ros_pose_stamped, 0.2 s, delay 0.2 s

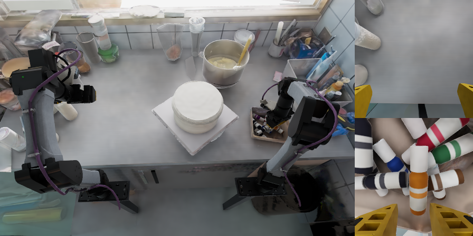R 267 -452 70, -18 -9 -98, 40 -92 1, 31. L 277 388 306, 47 2 -88, 3 -100 -1, 93. Camera -176 32 882, 52 -2 -85, -3 -100 0
right_pose: {position: {x: 0.2670, y: -0.4520, z: 0.0703}, orientation: {x: 0.974, y: 0.204, z: -0.100, w: 0.025}}
right_gripper: {position: 0.0309}
left_pose: {position: {x: 0.2773, y: 0.3885, z: 0.3063}, orientation: {x: -0.971, y: -0.013, z: -0.241, w: 0.006}}
left_gripper: {position: 0.0930}

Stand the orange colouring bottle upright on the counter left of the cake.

right_pose: {position: {x: 0.2708, y: -0.4557, z: 0.0551}, orientation: {x: 0.975, y: 0.202, z: -0.089, w: 0.029}}
right_gripper: {position: 0.0299}
